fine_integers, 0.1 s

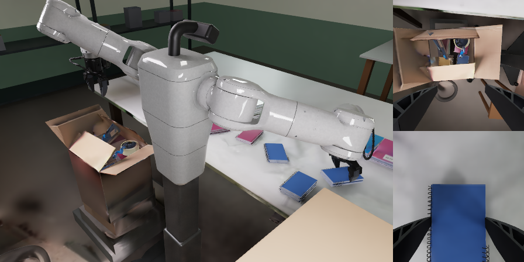R 490 -367 44, 21 -14 -97, -51 -86 1, 81. L -21 587 230, -2 0 -100, 10 -99 0, 90. Camera -534 -645 779, 58 63 -52, 74 -68 0
48952,-36737,4413,29338,-8003,3738,8065,-2090,58701,23018,-31362,-1572,263,8980

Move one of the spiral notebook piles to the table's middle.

49036,-33807,8248,29855,-6610,3895,3976,-2106,58715,23011,-31372,-1578,268,8980
